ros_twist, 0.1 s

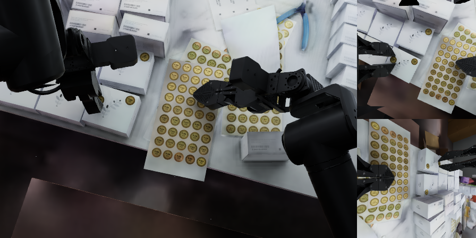R 513 33 24, -6 71 -70, 100 8 0, 0. L 428 244 76, 1 0 -100, -90 -43 -1, 20. Camera 232 6 895, 24 7 -97, 27 -96 0

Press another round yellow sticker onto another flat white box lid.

right_twist: {linear: {x: -0.001, y: 0.008, z: 0.002}, angular: {x: 0.00, y: 0.00, z: 0.00}}
right_gripper: {position: 0.000}
left_twist: {linear: {x: 0.031, y: 0.113, z: -0.012}, angular: {x: 0.01, y: 0.00, z: 0.06}}
left_gripper: {position: 0.014}
